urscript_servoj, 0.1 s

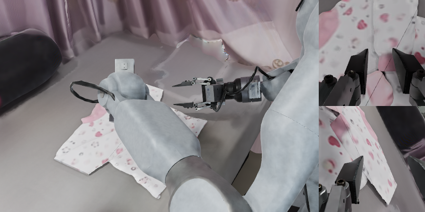R joints -76 60 -15 103 -38 -15 20, 409 -16 80, 90 38 -20, 37 -45 82, 52. L joints 41 -44 9 -100 -25 34 32, 490 100 79, 37 -61 -70, -85 -52 0, 31. Camera 22 733 719, 40 -67 -63, -86 -51 0
servoj([-1.3230, 1.0471, -0.2582, 1.8038, -0.6670, -0.2685, 0.3511]) # right
rq_move(119) # right
servoj([0.7180, -0.7663, 0.1650, -1.7380, -0.4318, 0.5930, 0.5653]) # left
rq_move(175) # left

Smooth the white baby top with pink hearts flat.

servoj([-1.3187, 1.0523, -0.2521, 1.8044, -0.6578, -0.2715, 0.3459]) # right
servoj([0.6798, -0.7637, 0.2080, -1.7144, -0.4419, 0.5775, 0.5656]) # left
rq_move(176) # left
